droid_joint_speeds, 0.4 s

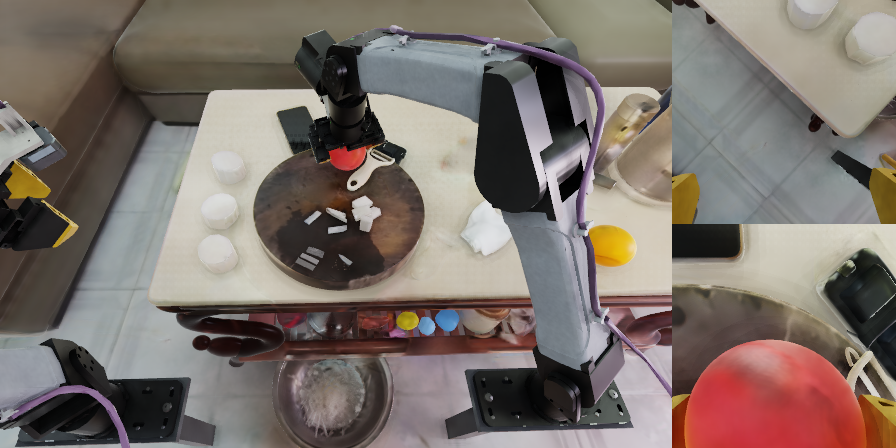R joints 37 130 113 -56 15 18, 435 -42 79, 37 -4 -93, 25 -96 14, 76. L joints 34 74 65 -75 28 78, 225 371 173, 34 -34 -88, -71 -70 0, 85. Camera -77 -4 549, 58 -2 -82, -3 -100 1

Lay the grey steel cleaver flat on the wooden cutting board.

[0.00, -0.09, 0.30, -0.47, 0.04, -0.07, 0.00, 0.00, 0.00, 0.00, 0.00, 0.00, 0.00, 0.08]
